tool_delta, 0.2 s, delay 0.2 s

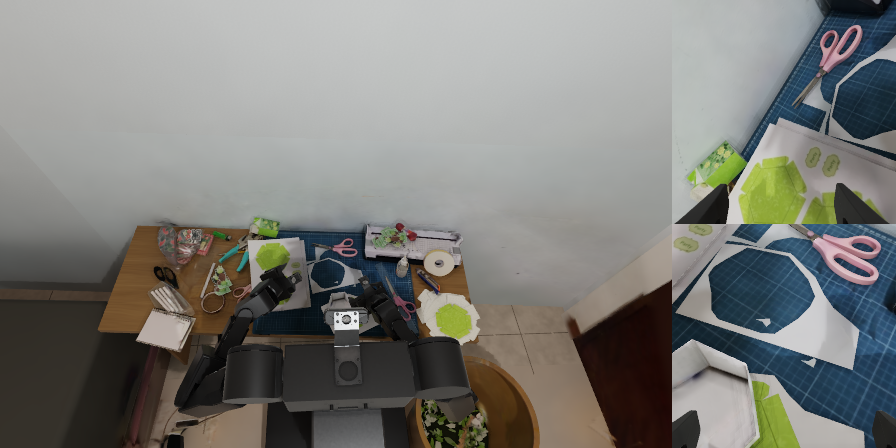R 113 1235 563, -39 63 67, 84 -5 54, 87. L -135 1120 583, 36 46 81, 52 62 -59, 52. Camera 1354, 2 82 57, 100 -2 0

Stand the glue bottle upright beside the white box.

R483566486488520506501 L520504491490503522499
